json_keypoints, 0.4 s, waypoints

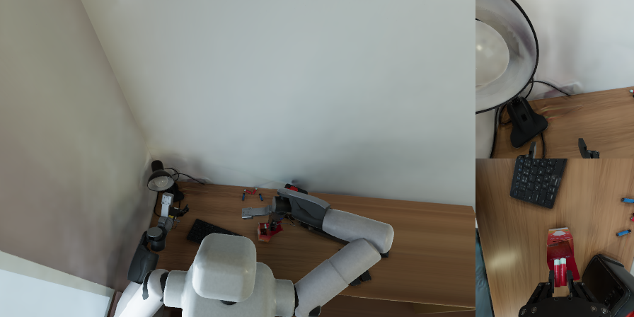R 322 -153 192, 3 4 -100, 100 2 3, 19. L 401 293 127, 81 -10 -58, -13 -99 0, 70. Camera -89 -8 1362, 54 2 -84, 9 -100 3
{"right": {"points": [318.4, -157.8, 312.3, 302.5, -153.0, 191.9, 341.9, -152.1, 193.1]}, "left": {"points": [303.6, 305.3, 196.4, 395.0, 248.0, 127.2, 406.5, 337.5, 127.1]}}

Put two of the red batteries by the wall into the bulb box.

{"right": {"points": [318.9, -156.8, 277.1, 305.8, -151.8, 156.7, 339.4, -151.1, 157.8]}, "left": {"points": [303.6, 305.2, 196.2, 395.0, 248.0, 127.0, 406.5, 337.5, 126.9]}}
